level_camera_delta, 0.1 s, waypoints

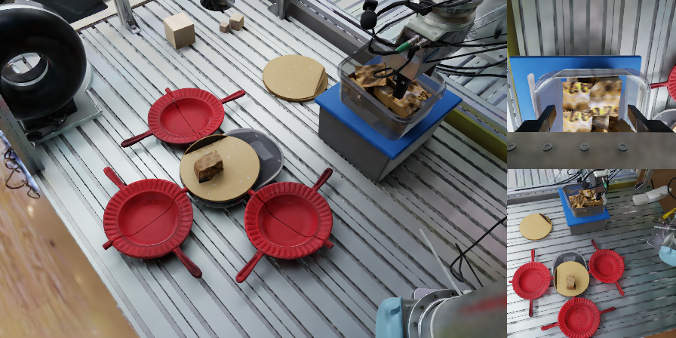R 296 518 570, 0 100 0, -75 0 -67, 84. Camera 729, 2 81 59, 100 -2 0

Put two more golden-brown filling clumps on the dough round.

R500522500500500500502
